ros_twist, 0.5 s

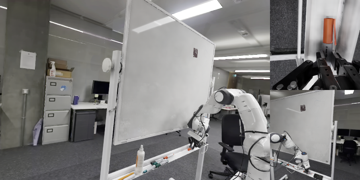R 534 -266 5, 26 3 -97, 96 10 26, 16. Camera -123 1055 577, 78 -63 -5, -62 -78 12

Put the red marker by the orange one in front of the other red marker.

twist: {linear: {x: 0.000, y: -0.001, z: 0.000}, angular: {x: 0.00, y: 0.00, z: 0.00}}
gripper: {position: 0.000}
